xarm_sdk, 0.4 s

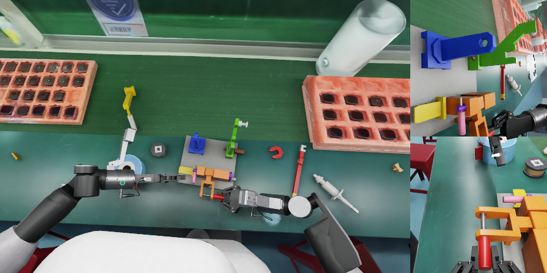R 191 -82 67, 10 87 -48, 99 -13 -1, 15. L 242 66 128, 11 -87 -49, -8 -50 86, 69. Camera 142 -32 841, 33 1 -94, 4 -100 0
right.set_servo_cartesian([191.4, -82.0, 67.1, -178.2, -61.0, 81.2])
right.set_gripper_position(180)
left.set_servo_cartesian([242.0, 65.7, 127.7, 119.5, -7.2, 3.4])
left.set_gripper_position(838)

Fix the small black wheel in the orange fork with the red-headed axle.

right.set_servo_cartesian([190.0, -92.1, 66.2, -178.2, -60.7, 81.1])
right.set_gripper_position(0)
left.set_servo_cartesian([242.2, 65.7, 127.8, 119.4, -7.1, 3.3])
left.set_gripper_position(850)
